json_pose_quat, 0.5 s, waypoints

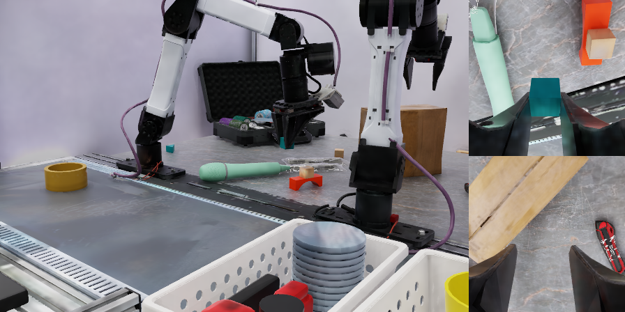R 371 -227 234, 55 12 -82, 20 -98 0, 49. L 155 -6 101, 13 -6 -99, -41 -91 0, 25. Camera -809 -694 339, 73 64 -23, 66 -75 0
{"right": {"position": [0.371, -0.227, 0.234], "rotation": [0.031, -0.950, -0.097, -0.295], "gripper": 0.049}, "left": {"position": [0.155, -0.006, 0.101], "rotation": [0.016, 0.975, -0.208, 0.069], "gripper": 0.025}}

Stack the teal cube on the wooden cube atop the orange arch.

{"right": {"position": [0.371, -0.228, 0.234], "rotation": [0.031, -0.950, -0.095, -0.295]}, "left": {"position": [0.156, -0.050, 0.103], "rotation": [0.018, 0.981, -0.173, 0.083], "gripper": 0.000}}
